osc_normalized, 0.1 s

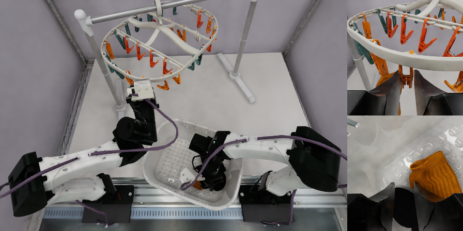R 30 -86 44, -53 28 -80, 76 56 -31, 24. L 289 134 349, 97 13 20, 14 -99 -1, 18. Camera -113 10 856, 49 4 -87, 0 -100 -4

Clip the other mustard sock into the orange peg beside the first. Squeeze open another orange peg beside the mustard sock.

[0.021, 0.000, 0.020, 0.030, -0.065, -0.041, -0.28, 0.000, 0.000, 0.000, 0.000, 0.000, 0.000, 1.00]
